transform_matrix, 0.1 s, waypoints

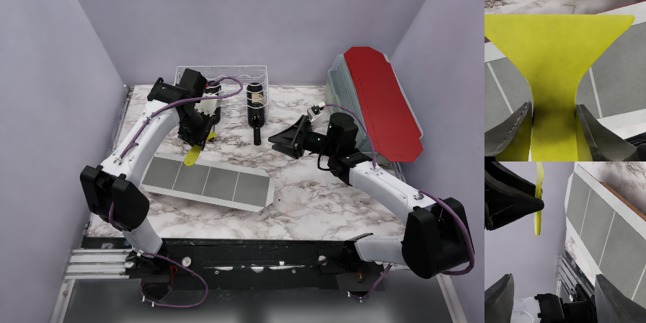R 311 -64 226, 50 84 -20, 12 -30 -95, 51. L 325 174 198, 28 -16 -95, -45 -89 2, 28. Camera -110 43 852, 49 -1 -87, -1 -100 0
right matrix: 0.856 0.121 0.502 0.311 -0.450 -0.303 0.840 -0.064 0.254 -0.945 -0.205 0.226; gripper: 0.051
left matrix: 0.850 -0.448 0.276 0.325 -0.419 -0.894 -0.160 0.174 0.319 0.020 -0.948 0.198; gripper: 0.028

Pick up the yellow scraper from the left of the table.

right matrix: 0.882 0.133 0.452 0.313 -0.427 -0.177 0.887 -0.040 0.198 -0.975 -0.099 0.235; gripper: 0.050
left matrix: 0.791 -0.546 0.276 0.324 -0.510 -0.838 -0.196 0.151 0.339 0.014 -0.941 0.216; gripper: 0.000
